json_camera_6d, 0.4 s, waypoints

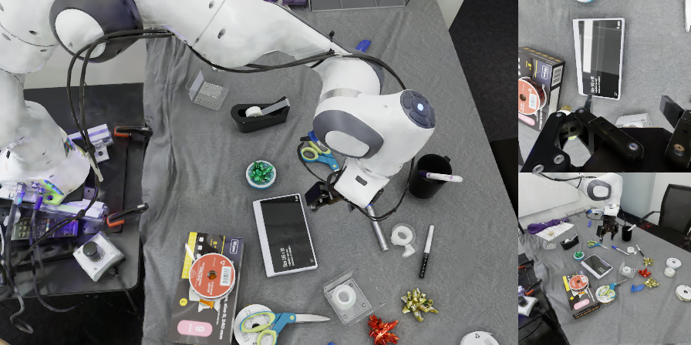R 152 79 948, -26 50 82, 95 -2 31, 88. Camera 1046, 0 -45 -89
{"arm": {"position": [0.152, 0.079, 0.948], "rotation": [-0.171, -0.863, 0.475, 0.951, -0.019, 0.308], "gripper": 0.088}}

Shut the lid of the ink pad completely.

{"arm": {"position": [0.135, 0.059, 0.937], "rotation": [-0.179, -0.881, 0.439, 0.968, -0.077, 0.240], "gripper": 0.088}}
